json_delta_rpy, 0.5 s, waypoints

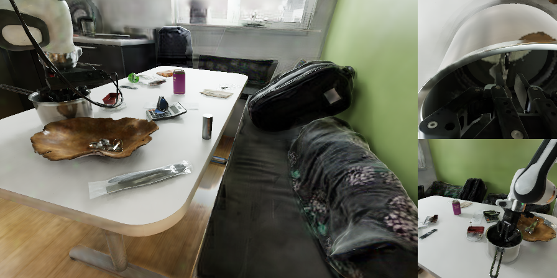R 477 288 54, 1 33 -95, -100 4 0, 21. Camera 260 -494 331, 70 53 -49, 63 -78 6

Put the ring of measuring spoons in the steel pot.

{"arm": {"position": {"x": -0.6, "y": -3.4, "z": 69.5}, "rotation": {"roll": -8.5, "pitch": 0.4, "yaw": 0.3}, "grip": 0.23}}
